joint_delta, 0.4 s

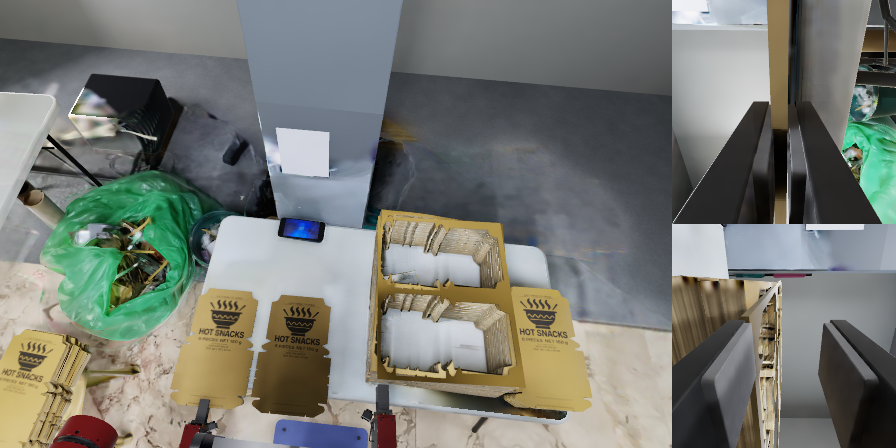R joints 50 -128 83 82 149 -41 -101, 243 -159 231, 100 7 -1, 1 0 100, 30. L joints -61 -86 138 -28 136 99 -74, 184 350 10, 100 0 -1, -1 0 -100, 4. Camera 77 -28 1398, 49 3 -87, 10 -99 2

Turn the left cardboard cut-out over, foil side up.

R500500500500500500500501 L519522510439503508527496
